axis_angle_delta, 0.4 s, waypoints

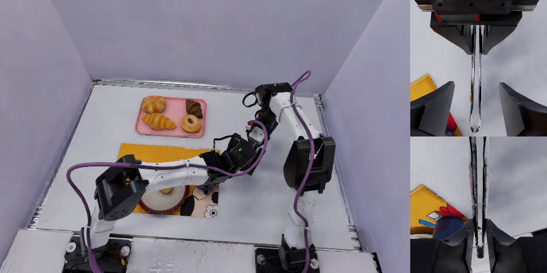R 371 -200 122, -1 0 -100, -56 -83 1, 14. L 319 -165 132, 72 -48 -51, -55 -83 0, 58. Camera -115 -25 879, 56 1 -83, 6 -100 3

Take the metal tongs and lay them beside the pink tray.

right position: 0.0 -0.1 0.0; rotation: 0.85 -0.52 0.11 0.1; gripper: 0.0
left position: -0.2 0.2 -0.2; rotation: 0.95 -0.16 -0.26 0.5; gripper: 1.7
